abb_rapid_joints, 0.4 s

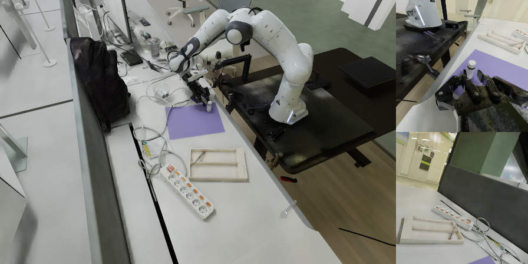R joints -45 52 -5 -92 22 88 8, 344 -270 54, -29 79 -54, 94 35 2, 40. Camera 826 691 1018, -26 -60 -75, -92 40 0
MoveAbsJ [-44.6,51.7,-4.7,-92.4,21.8,87.7,7.6], vmax, fine, tool0;
g_MoveTo 39.5;

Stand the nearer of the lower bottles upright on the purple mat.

MoveAbsJ [-44.3,49.7,-6.4,-86.4,20.9,83.2,11.1], vmax, fine, tool0;
g_MoveTo 48.2;
